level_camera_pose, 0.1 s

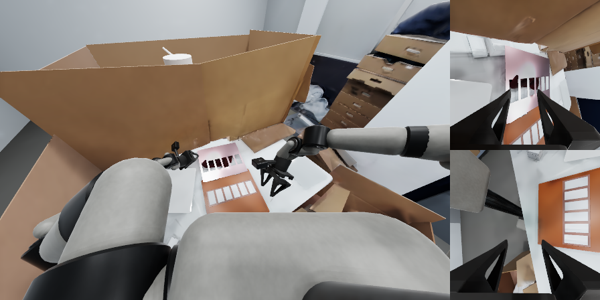R 163 457 228, -36 79 -49, -27 42 87, 61. L -180 558 470, 44 57 69, 73 -68 10, 47. Base. Camera 693, -1 72 69, 100 1 0
R541614307464579451473542587061 L455640367544557569573432510047 B500500500

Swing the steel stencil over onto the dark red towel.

done
